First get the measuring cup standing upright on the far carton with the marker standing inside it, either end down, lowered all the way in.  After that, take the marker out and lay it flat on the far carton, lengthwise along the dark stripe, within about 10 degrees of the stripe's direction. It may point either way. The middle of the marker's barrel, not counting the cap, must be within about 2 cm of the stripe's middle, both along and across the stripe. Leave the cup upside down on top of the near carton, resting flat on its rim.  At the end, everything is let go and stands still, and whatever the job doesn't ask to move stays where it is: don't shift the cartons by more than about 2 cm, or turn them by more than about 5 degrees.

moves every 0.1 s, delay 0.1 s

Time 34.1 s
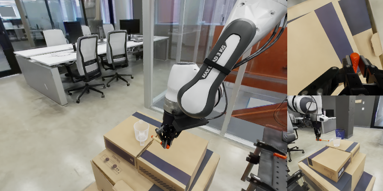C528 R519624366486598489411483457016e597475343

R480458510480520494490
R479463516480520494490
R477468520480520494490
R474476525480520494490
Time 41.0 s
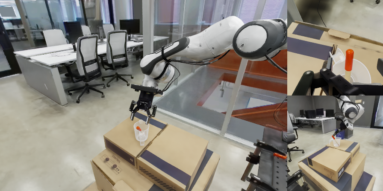C528 R490624404472572436408499539075e588524374

R504491500
R503495499
R503497498
R503497498
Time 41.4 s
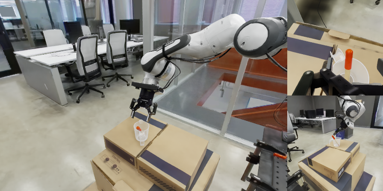C528 R490622405471571436408499539075e589523375

R503497498
R503497498
R502498499
R500498501
R499499502
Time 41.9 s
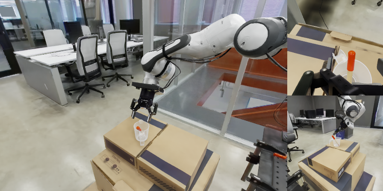C528 R491622404473570434408500538075e589523375

R498500502
R499501502
R499503501
R499503501
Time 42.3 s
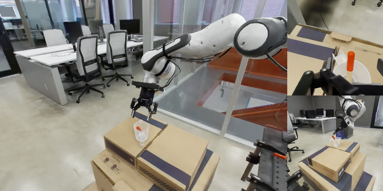C528 R491620405473570434408500538075e589523375

R499504501
R499503501
R499503500
hold
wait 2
